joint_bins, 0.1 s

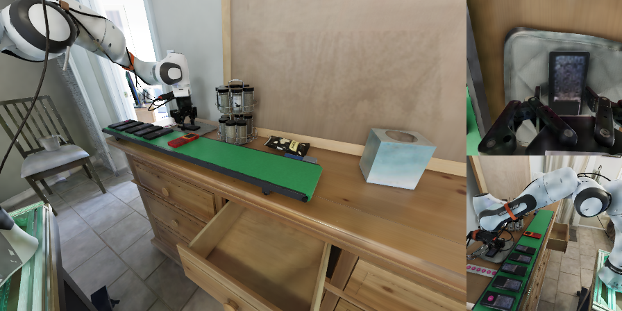R joints 27 46 -10 -74 7 119 93, 701 247 17, -1 0 -100, 97 24 -1, 68. Camera 250 -611 335, 59 66 -47, 73 -68 -4

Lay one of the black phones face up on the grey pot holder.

128 128 128 128 128 128 128 198
